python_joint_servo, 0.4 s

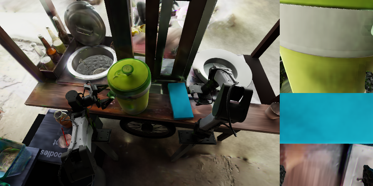R joints -15 83 55 -65 -15 -110, 223 -324 80, 2 27 -96, 100 6 4, 90. L joints 20 26 5 24 81 -3, 182 196 202, 47 -88 0, -88 -47 2, 94. Camera -251 -3 855, 55 4 -83, 3 -100 -3
right.servo_j([-0.266, 1.444, 0.956, -1.132, -0.262, -1.922])
right.gripper.move(0.090)
left.servo_j([0.348, 0.462, 0.080, 0.415, 1.415, -0.048])
left.gripper.move(0.094)

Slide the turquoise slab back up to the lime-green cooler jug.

right.servo_j([-0.271, 1.469, 0.919, -1.113, -0.242, -1.925])
left.servo_j([0.348, 0.462, 0.080, 0.420, 1.415, -0.048])
